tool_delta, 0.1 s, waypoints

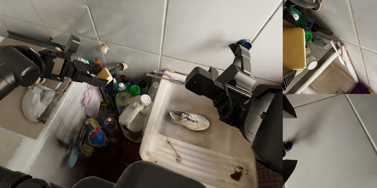R 238 428 337, 13 34 93, 40 -88 27, 77. L -154 654 412, 79 61 12, 40 -34 -85, 78. Camera 751, 0 89 45, 100 0 0

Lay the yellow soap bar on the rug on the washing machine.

R494511503503491511496 L488478476519498482459
